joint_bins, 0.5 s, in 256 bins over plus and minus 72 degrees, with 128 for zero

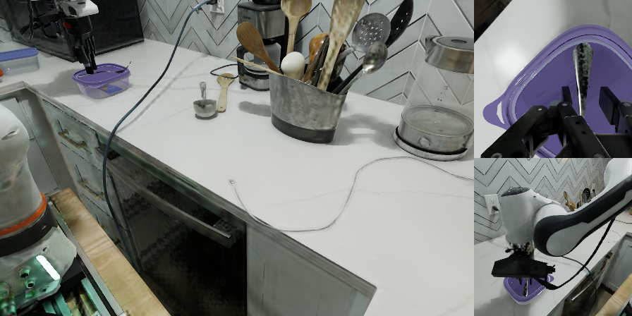R joints 14 14 42 -111 -13 122 98, 357 480 78, 0 -1 -100, 59 81 -1, 36. Camera 33 -603 430, 54 61 -58, 74 -67 -2

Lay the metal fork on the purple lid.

127 114 130 132 139 114 123 106
